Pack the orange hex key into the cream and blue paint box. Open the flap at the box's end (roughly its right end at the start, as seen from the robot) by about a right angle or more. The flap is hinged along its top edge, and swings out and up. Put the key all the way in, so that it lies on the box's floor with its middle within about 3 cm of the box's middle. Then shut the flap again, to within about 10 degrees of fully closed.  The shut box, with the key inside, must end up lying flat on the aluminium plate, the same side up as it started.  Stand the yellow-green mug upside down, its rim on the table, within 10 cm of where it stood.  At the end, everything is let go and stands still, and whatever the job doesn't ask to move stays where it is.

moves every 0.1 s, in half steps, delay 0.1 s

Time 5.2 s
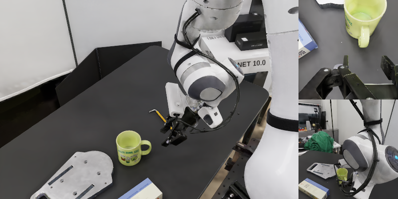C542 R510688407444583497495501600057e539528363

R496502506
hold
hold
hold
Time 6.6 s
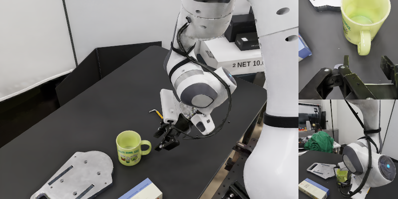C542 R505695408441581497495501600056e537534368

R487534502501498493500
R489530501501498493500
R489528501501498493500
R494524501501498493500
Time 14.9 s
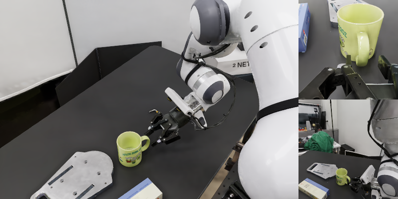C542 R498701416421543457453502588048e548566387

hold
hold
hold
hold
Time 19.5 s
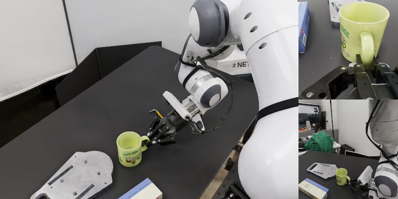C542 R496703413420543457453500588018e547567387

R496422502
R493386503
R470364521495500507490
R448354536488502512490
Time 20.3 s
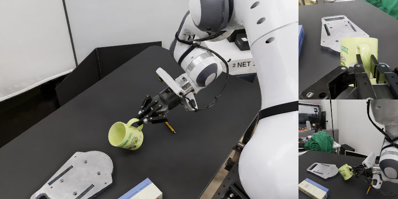C542 R488683421419539456451497587018e546557384

R475458517507496519490
R485470510528488526490
R492476506561474544490
R495478504586464559490
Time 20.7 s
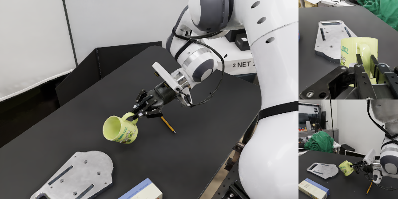C542 R483678424418536455448486584018e546557384

R498480505603458566490
R500482509611456569490
R500484509613456570490
R498484510616454571490
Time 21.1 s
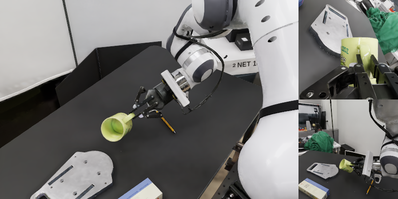C542 R483678424418535454444434550018e548557384

R497484508618454570490
R495484509619454572490
R495484509619454572490
R497486508619454572490
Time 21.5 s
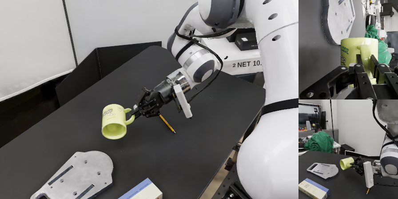C542 R483677424418535454463407495018e551557385

R498486510619454572490
R498486510619456572490
R496484511619454572490
R496482511620454573490
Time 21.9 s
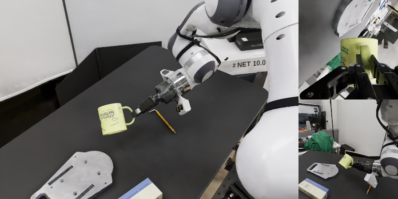C542 R483678423418535454508428431018e554558386

R495482509607460566490
R494482512592466558490
R494482512568476545490
R494484510552482535490
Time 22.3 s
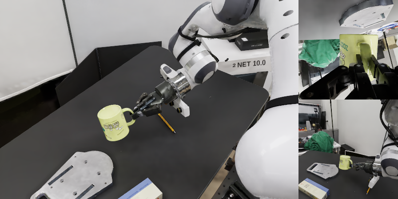C542 R484678424418534454541478411018e558558386

R494484510531490523490
R494484512519496515490
R494480510510500511490
R494480510504500509490
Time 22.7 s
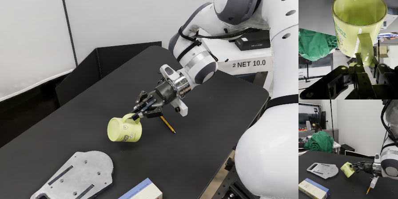C542 R484678423418535454548496412018e559558386

R494480510503502507490
R494480512503502507490
R496484511503502505490
R499488507
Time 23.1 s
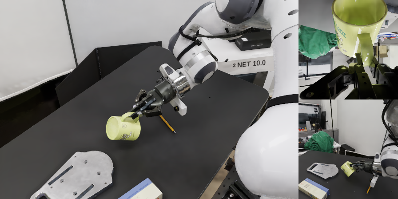C542 R483677424417533454548499412018e560558386

R502494504
hold
hold
R496500497
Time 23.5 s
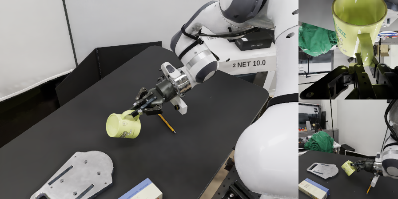C542 R483676425417532455547500412018e561558386

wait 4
R497504495
R495506494
R490506489
R487508486
R489508486e507504501
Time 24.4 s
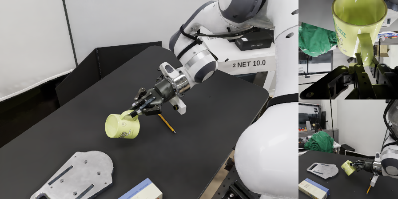C542 R482676425417533455548500412018e561558386

R488510484e510506502
R488510484
R490506485
R493506486
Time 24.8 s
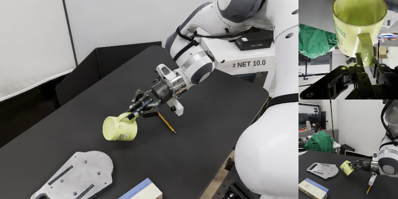C542 R480677423418534454549500413018e560558386

R493506486
R493504486
R490506485e521508503
R489506486e524510504
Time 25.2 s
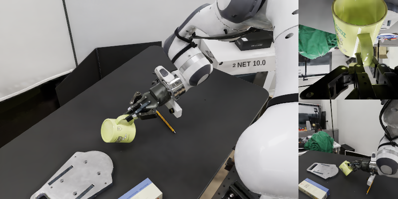C542 R478678422418534454549500413018e560559386

R490504485
R493504486495504504490
R492506484495504503490
R493506486
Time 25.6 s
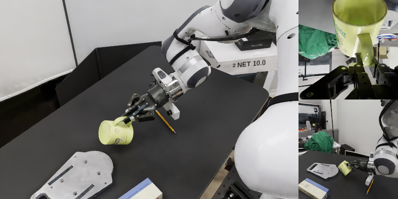C542 R476679420418534454549500413018e562560387

R490506485
R488504484
R489504486e521508503
R487506486e523510502
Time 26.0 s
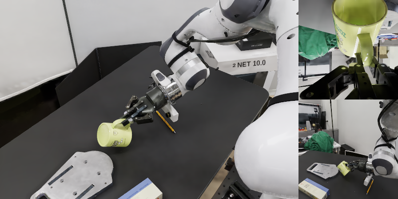C542 R475680418418534454548500412018e562560387

R489506486
R494504487
R497506490
R500508491
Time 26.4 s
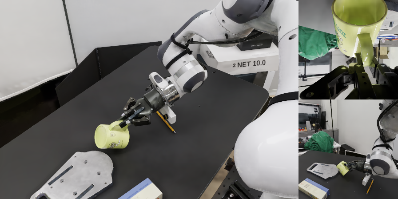C542 R473681417417534455548500412018e563561387

R501510493e526516503
R502512495e529520504
R502510495
R501510497495502503490
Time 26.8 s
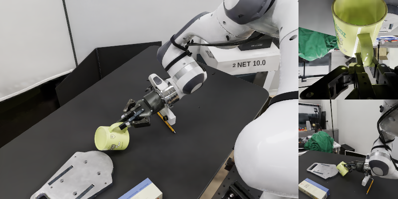C542 R473683417418534455549501413018e564563388

R501514497
R501518497
R499520498e520528506
R500500500500500500490
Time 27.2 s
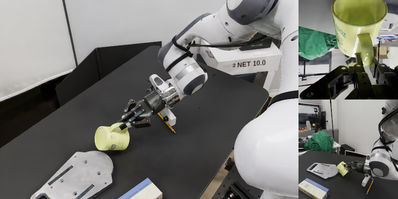C542 R473683417417533455549501413018e566564388

hold
hold
hold
R500500496
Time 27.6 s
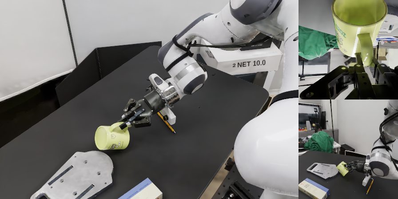C542 R473683417418534455549503413018e567564388

R508504498
R517508503495502498490
R532516511495502498490
R544524519494502496490
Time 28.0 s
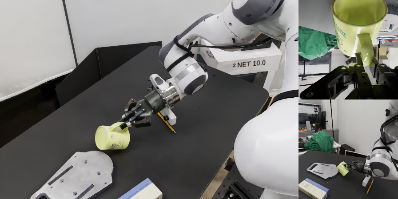C542 R473683417417533455548502413018e568565388

R556532524495502494490
R562542528496502491490e522532505
R566556530500500487490e516530506
R568568531504500480490
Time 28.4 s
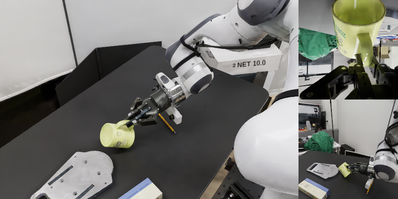C542 R480684420417533456547500412018e572565388

R563582530508500476490
R558592528511498472490
R551600522513498472490
R540598518511498472490
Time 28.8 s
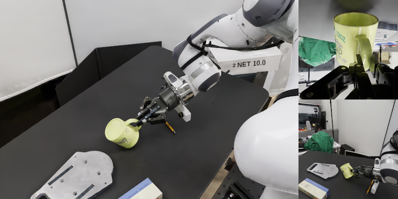C542 R487687424418538457546499411018e574566387

R528586511508496476490
R518576509507496479490
R513566509507496481490e478526509
R513558509506496484490e481524507
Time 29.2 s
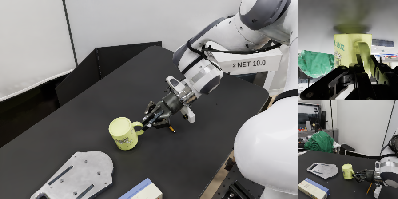C542 R492696426422548459546499411018e573568388

R511550508505498487490
R509544509504498489490
R509542509504498489490
R509540509504498489490
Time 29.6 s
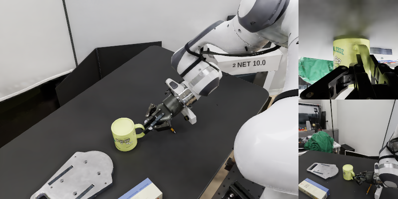C542 R494700426424551460547499412017e573570388

R507538510503498488490
R507536510503498488490
R506532508504498489490
R506530508502498490490
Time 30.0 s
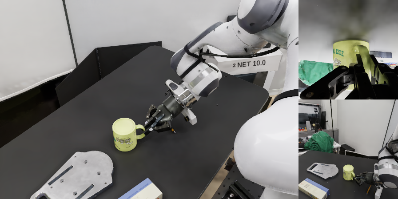C542 R494702427425553460546499411017e573570389

R508528507503498492490
R508528507503498492490
R508528507503498492490
R508528507503498492490
R507526505503498492490
R506524504501498493490
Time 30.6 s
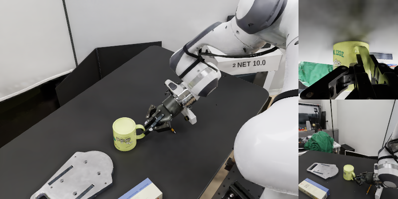C542 R494703427426554460547499412017e572570389

R508524503501500493490
R509524500
R509524500
R509524500
R509524500500500496527
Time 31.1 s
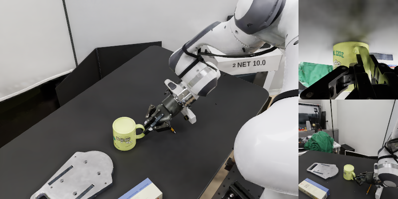C542 R494703428426555460547499412017e571570389

R509524500500500496527
R509524500500500496526
R504516500500500496518
R500506500499500498510
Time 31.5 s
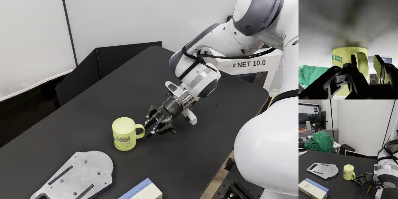C542 R495705427427556460547498412034e571571389

hold
R499494503
R501494502
R500494500
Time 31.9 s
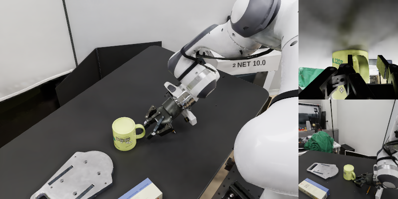C542 R495706428428557460547498412044e570572389

R501494497
R501494497
R501494497
R509484500
R518472505497500504500
R530452512496500506500
R540434518496500506500
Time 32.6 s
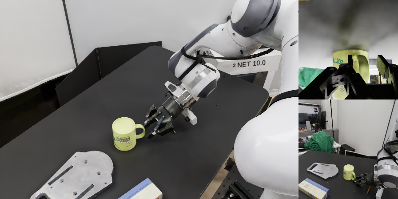C542 R495706428428557460547498412044e570572389

R539422517503506492540
R532418511509512478540
R519420493515516466540
R510422480519518457532
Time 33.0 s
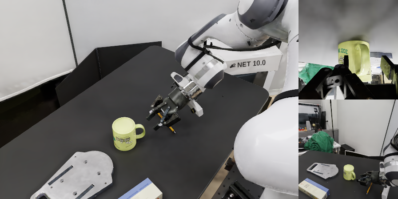C542 R501698433428559464543497410060e572564387

R506432457519518451523
R509444440517518447515
R514460422514520447506
R520474413514520447500
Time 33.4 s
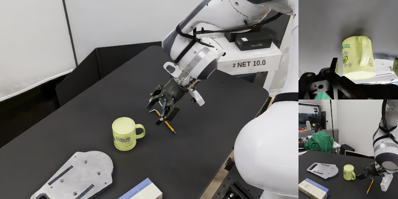C542 R500690432440576475534497406088e565547381

R529484408512520446500
R534488408512520446500
R534488410512522447500
R533486413514522447500
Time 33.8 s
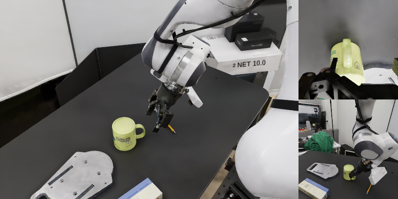C542 R500689421459590484524494403088e553535373

R533484416514520447500
R533482417514518447500
R530480428515516453500
R528480438514514460500
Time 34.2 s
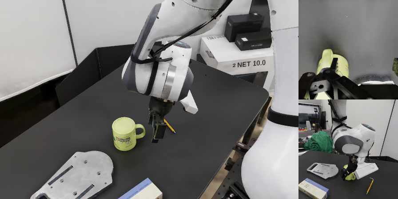C542 R502689412480597490513493401088e539529364

R526482452512510470500
R528486466509508478500
R526490481506526486500
R526492490505544491500
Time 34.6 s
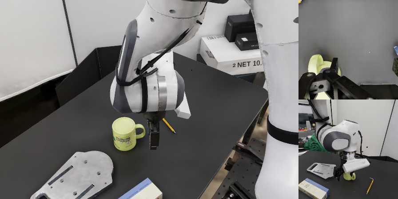C542 R502688404498600496505496400088e526526353

R523492493502576495500
R519492493503600496500
R515494490501616497500
R511496486500622496500
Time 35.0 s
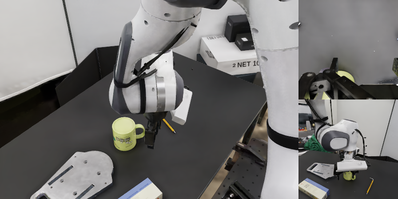C542 R504687404500600498474498403088e523526350

R510500484498624496500
R511502486498626496500
R510506489498628496500
R514508491498628496500
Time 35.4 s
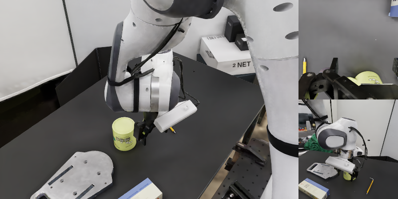C542 R504686404499600498422498438088e519525345

R513510494498628496500
R512512497497628495500
R512512497497622495500
R511514499497618495500
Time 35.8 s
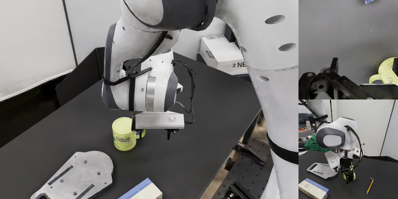C542 R504685403499600498400499507088e514526340

R514514478498586496500
R517514456498558496500
R521512428498540496500
R528508406498534496500
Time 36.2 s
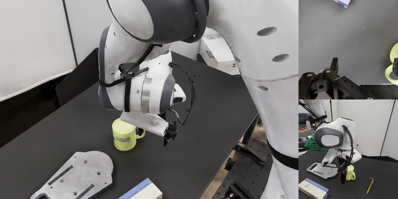C542 R502686400499600498412500548088e510527337

R530504406500528496500
R529496399503526496500
R526492397504526498500
R525490404502524499500
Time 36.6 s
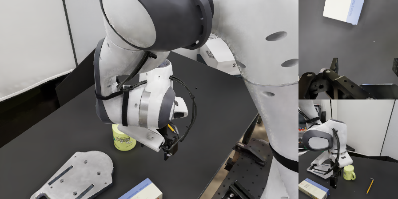C542 R504688390500600497419502559088e509527333

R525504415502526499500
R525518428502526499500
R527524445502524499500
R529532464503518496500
